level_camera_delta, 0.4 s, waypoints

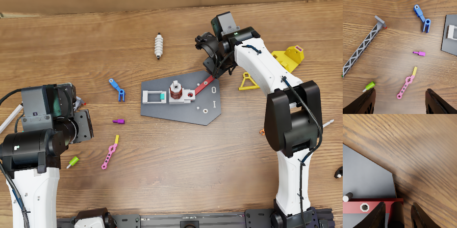R 107 843 449, -19 96 22, 74 -1 67, 27. L -255 660 208, -7 89 45, 99 0 17, 50. Camera 900, -3 94 33, 100 4 0

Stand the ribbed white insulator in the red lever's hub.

R509471493501502499499 L536527544502502501500
